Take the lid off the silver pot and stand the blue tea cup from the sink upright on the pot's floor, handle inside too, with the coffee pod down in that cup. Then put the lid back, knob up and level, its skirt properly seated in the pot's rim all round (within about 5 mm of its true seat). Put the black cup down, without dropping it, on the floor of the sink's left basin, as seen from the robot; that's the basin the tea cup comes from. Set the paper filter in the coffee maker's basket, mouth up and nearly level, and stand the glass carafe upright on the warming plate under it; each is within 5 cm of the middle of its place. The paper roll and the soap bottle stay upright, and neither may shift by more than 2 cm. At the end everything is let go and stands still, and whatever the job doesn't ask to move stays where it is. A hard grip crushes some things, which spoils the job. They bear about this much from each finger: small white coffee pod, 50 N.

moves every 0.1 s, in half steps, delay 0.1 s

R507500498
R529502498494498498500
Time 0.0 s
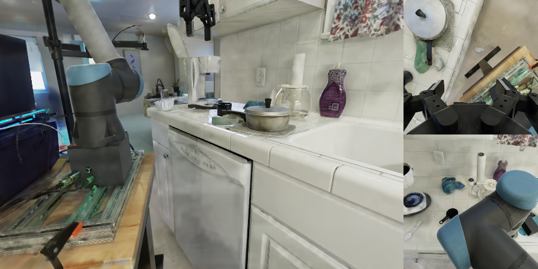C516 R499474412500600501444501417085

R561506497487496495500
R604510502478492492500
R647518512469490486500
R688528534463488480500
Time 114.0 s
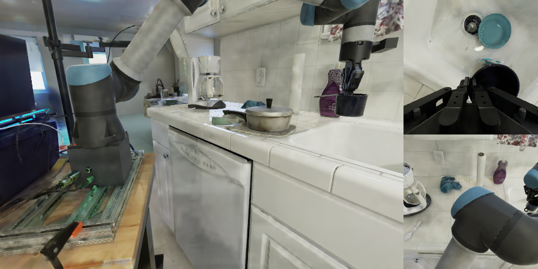C516 R614522403498600495464495407004

R508508484
R503504491
R502502494
R500500496
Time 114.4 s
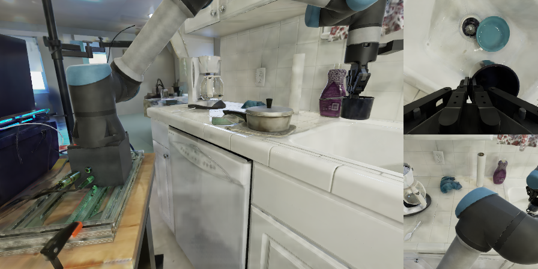C516 R615523402498600495464495407004

hold
hold
hold
hold
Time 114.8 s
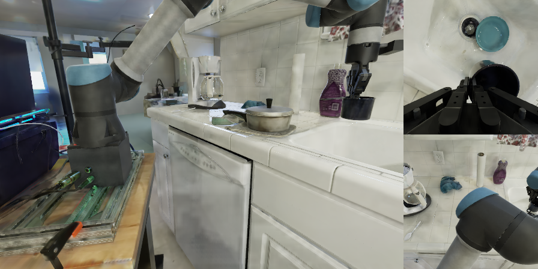C516 R615523401498600495464494407004

hold
R511524506
R541586517
R573674533
R596764551503500499496
R581732547
R577772556
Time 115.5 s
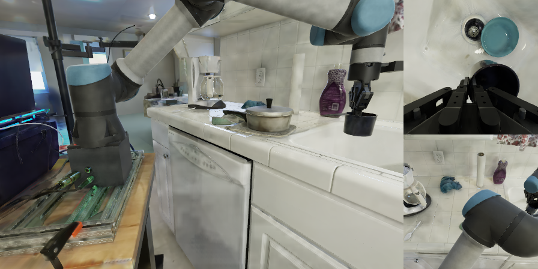C516 R625547405498600495464495407004

R552702545
R543716550
R531684543
R521638536
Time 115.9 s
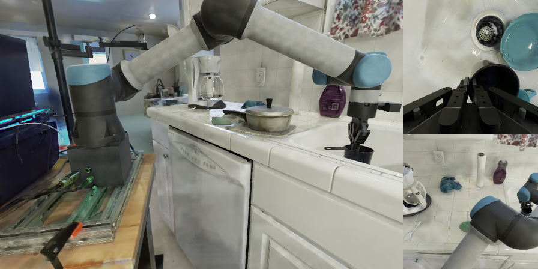C516 R630570410498600496464495407004

R512592526
R506550517
R504526512
R503512510
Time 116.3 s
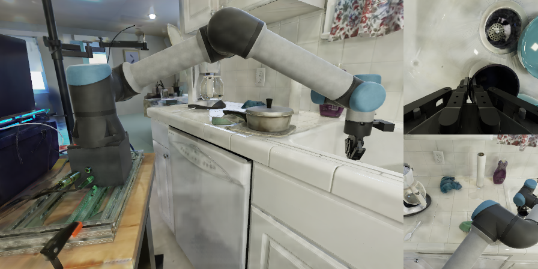C516 R631581412498600496464495407004

R502506507
R502504507
R500502504
hold
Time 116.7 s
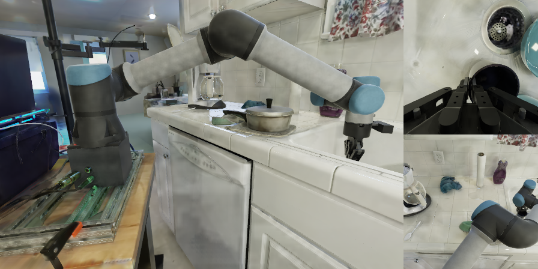C516 R631582413498600496464496407004

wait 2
R501510498
R501522498
R501530498
R501532498
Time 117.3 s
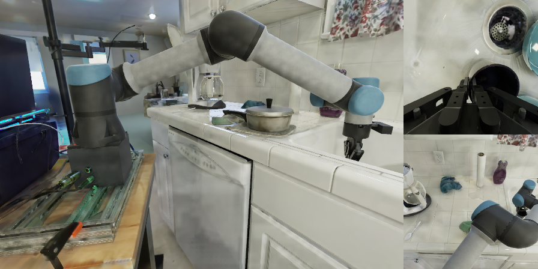C516 R631583413498600496464496407004

R499530497
R499526497
R499522497
R501516498500500500518
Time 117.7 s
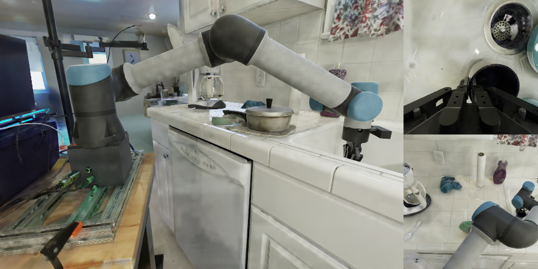C516 R631587413498600496464496407004

R501510498500500500518
R501506498500500500518
R501502498500500500518
R501502498500500500507
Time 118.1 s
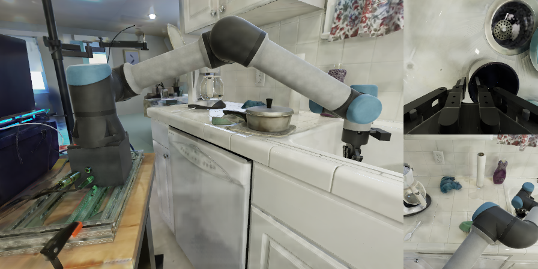C516 R631588413498600496464496407022

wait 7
R498468499
R498436499
R498394499
R501362498
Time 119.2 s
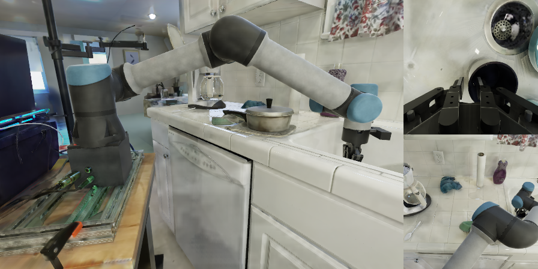C516 R631583413498600496464496407022

R499340497
R499326497
R488322491501500498510
R478322485501500498510
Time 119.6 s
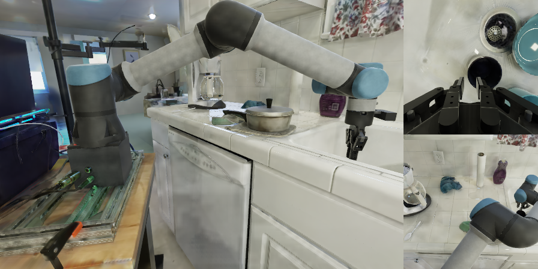C516 R631566413498600496464496407022

R478362485501500498526
R466366477500500500526
R455368471500500500517
R442360461500500500535
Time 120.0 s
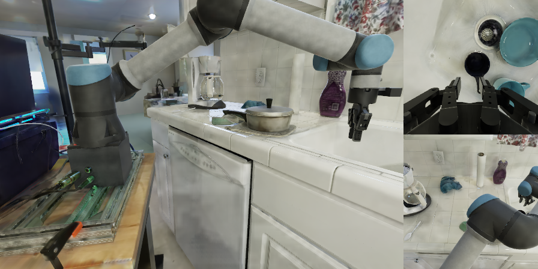C516 R628550410498600496464496407045

R432352453500500500521
R425348449500500500537
R420346447500500500537
R436382459500500500523
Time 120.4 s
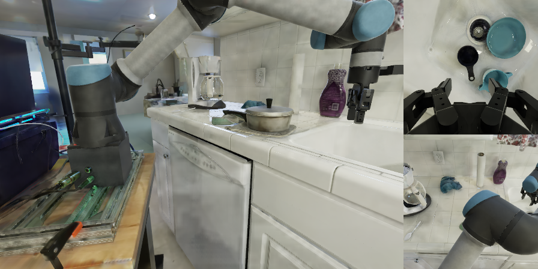C516 R621533405498600496464496407067

R455416471500500500518
R474450484500500500505
R486472493
R491482497
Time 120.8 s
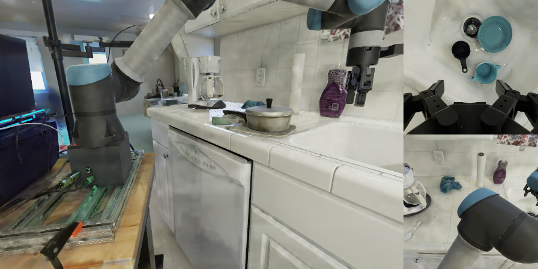C516 R616524402498600497464496407085

R494488498
R496490499
R498494499
hold
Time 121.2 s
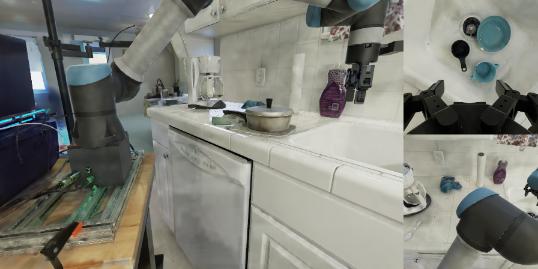C516 R615523401498600497464496407085

hold
hold
hold
hold
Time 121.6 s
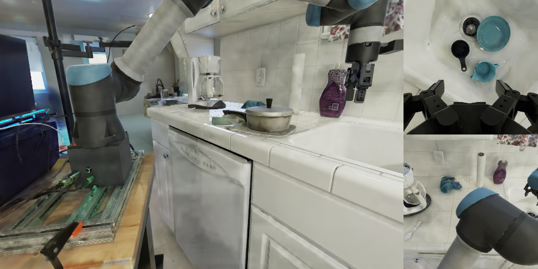C516 R615522401498600496464496407085

hold
hold
hold
hold
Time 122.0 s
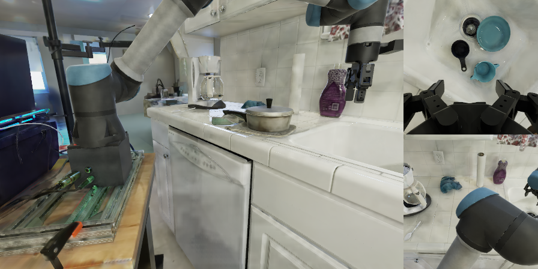C516 R615522401498600496464496407085

hold
hold
hold
hold
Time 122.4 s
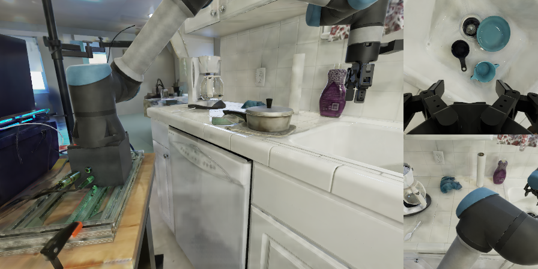C516 R615522401498600496464496407085

hold
hold
hold
hold
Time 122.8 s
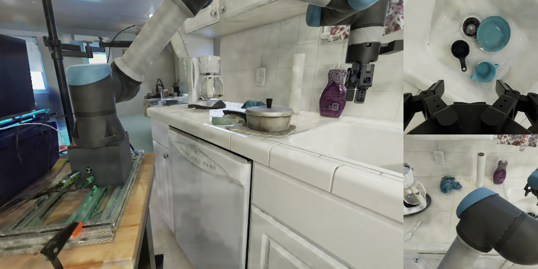C516 R615522401498600496464496407085

done
